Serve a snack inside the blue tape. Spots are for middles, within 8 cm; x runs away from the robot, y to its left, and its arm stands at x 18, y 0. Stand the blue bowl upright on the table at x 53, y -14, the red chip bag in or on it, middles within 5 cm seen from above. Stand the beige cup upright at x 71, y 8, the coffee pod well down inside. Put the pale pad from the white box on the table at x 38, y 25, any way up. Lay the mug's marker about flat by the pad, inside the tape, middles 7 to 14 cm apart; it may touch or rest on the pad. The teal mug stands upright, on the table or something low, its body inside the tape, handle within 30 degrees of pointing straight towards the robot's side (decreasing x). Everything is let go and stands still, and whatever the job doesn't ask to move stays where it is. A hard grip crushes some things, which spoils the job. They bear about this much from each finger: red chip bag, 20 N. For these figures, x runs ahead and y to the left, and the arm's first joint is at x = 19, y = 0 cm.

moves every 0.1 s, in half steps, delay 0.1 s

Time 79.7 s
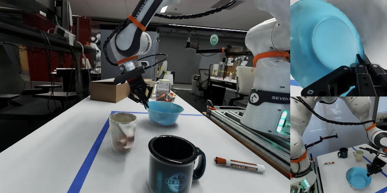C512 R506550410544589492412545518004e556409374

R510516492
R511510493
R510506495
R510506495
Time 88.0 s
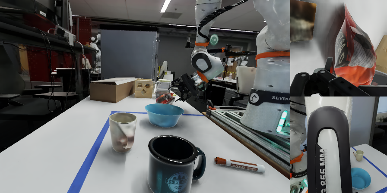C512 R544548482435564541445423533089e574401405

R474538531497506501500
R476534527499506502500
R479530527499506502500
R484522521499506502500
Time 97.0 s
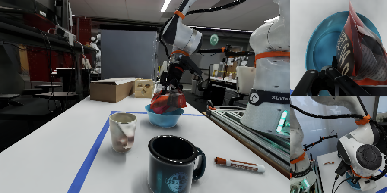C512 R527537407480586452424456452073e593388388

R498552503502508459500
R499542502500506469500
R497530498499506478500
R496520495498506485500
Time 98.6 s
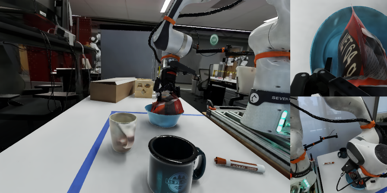C512 R527544408494589454416471454089e582391387

hold
hold
hold
hold
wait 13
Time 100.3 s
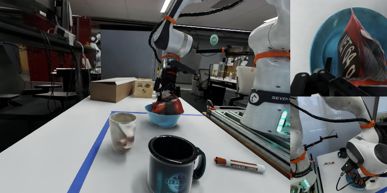C512 R527544407494589454416471455089e584391387

hold
R500478512
R502456523
R502420539
R501392550
R494384581498508499500
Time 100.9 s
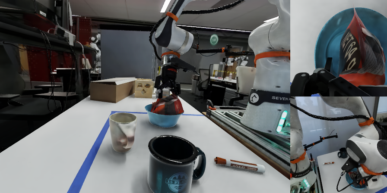C512 R528537411496589455417472451089e589389387

R485388606502510497500
R479406638505512492500
R475424659509512486500
R478442675511512483500
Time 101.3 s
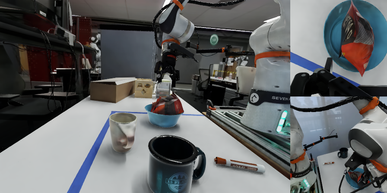C512 R527521428494590457415473454089e597387390

R478456685513512480500
R484472691515512476500
R488482693515510476500
R494490694517510477500
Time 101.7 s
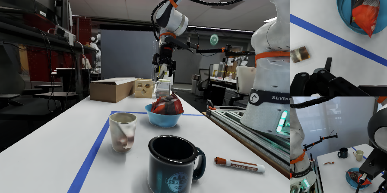C512 R526511454495593464411480458089e591390393

R498496695516510479500
R506502697516508479500
R510506698514506481500
R514512695514504485500
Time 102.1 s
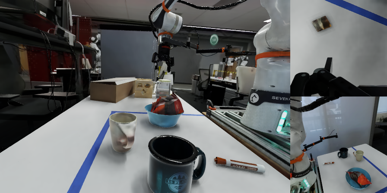C512 R529508481499596473407489464089e580396401

R515518694513504487500
R518526689511504490500
R518532686511506493500
R516540673509504496500
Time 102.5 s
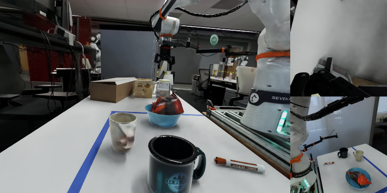C512 R536507509503598482405497469089e573406412

R512544658508502498500
R501544623504500498500
R489542592
R475536555
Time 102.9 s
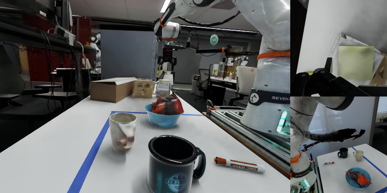C512 R543509527504599487404501473089e571415422

R465532530496494502500
R462528512496494502500
R462526504495494504500
R467524500495494504500
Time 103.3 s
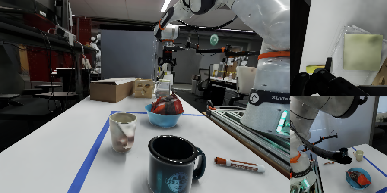C512 R543510533506599488404502473089e570420426

R469526500495496504500
R475524503496496502500
R482518505
R491508506
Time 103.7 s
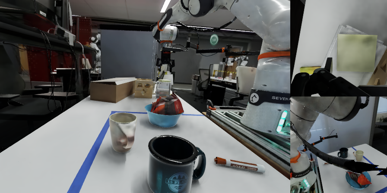C512 R540513532505599486404501472089e569422427

R497500505
R499494502
R501492498
R500494496
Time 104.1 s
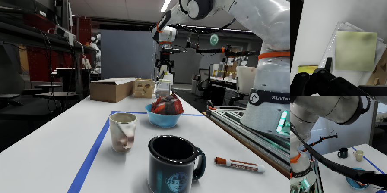C512 R539513533505599486404501471089e569424429

R501496494
R501498494
R501498494
R501498494
R501498494
R501498494
R502518497500504500500
R506540499500506500500
R506556499502506501500
R503568502502506501500
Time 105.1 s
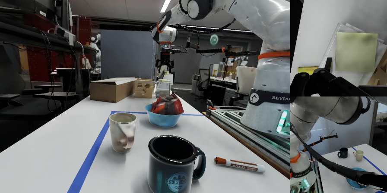C512 R540515532505599485404500471089e569424429

R501564506504504500500
R502556508
R501548510
R501542510
